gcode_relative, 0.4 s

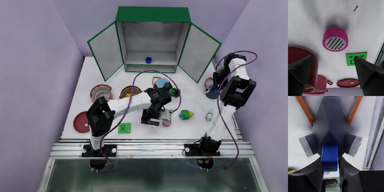R 383 -463 67, -3 1 -100, -19 -98 0, 24. L 185 28 82, 0 -1 -100, -98 18 -1, 80. Camera -107 37 850, 49 0 -87, -1 -100 0

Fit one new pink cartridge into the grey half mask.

T1 G91 G1 X-0.5 Y-0.4 Z-0.3 A0.0 B0.0 C0.0 S0.0
T2 G91 G1 X-0.9 Y-0.3 Z-9.8 A0.0 B0.2 C0.0 S81.6
